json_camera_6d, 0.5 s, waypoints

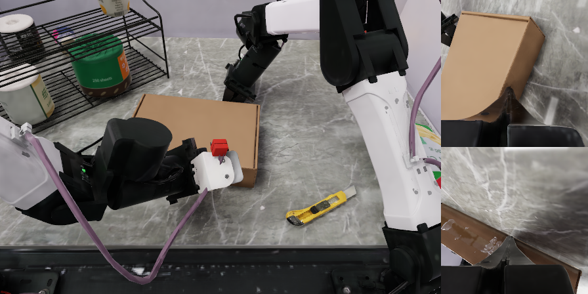R -1 -83 733, -55 64 54, 83 50 24, 0. L -32 39 553, 69 -11 72, 26 96 -10, 0. Camera 495, 3 -68 -73
{"right": {"position": [-0.001, -0.083, 0.733], "rotation": [0.116, -0.577, 0.809, 0.829, 0.505, 0.241], "gripper": 0.000}, "left": {"position": [-0.032, 0.039, 0.553], "rotation": [0.677, -0.260, -0.688, 0.264, 0.959, -0.103], "gripper": 0.000}}

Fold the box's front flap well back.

{"right": {"position": [-0.007, -0.085, 0.711], "rotation": [0.092, -0.566, 0.819, 0.824, 0.505, 0.256], "gripper": 0.000}, "left": {"position": [-0.034, 0.039, 0.555], "rotation": [0.685, -0.254, -0.683, 0.265, 0.960, -0.091], "gripper": 0.000}}
